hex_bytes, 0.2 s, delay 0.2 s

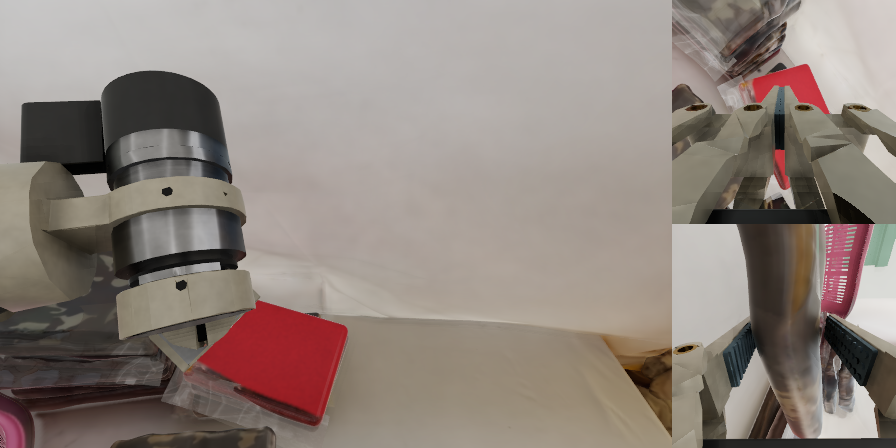R -116 566 98, -96 26 4, -26 -96 1, 54. L -161 363 267, -30 78 54, 64 -26 72, 0. Base. Camera 627, 0 60 80, 100 0 0

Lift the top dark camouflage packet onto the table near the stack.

8007D88669AC8097E5009800800800800800800FFF800800800
